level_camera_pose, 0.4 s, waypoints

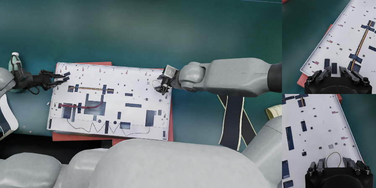R 76 977 277, -35 92 17, 33 -5 94, 48. L -371 980 300, 57 77 29, 39 5 -92, 23. Camera 1073, 0 97 22, 100 0 0
R519744319465592517533495594048 L407745325557577529539505408023

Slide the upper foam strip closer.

R522739317465592516528494596048 L407739324557577529539505408024
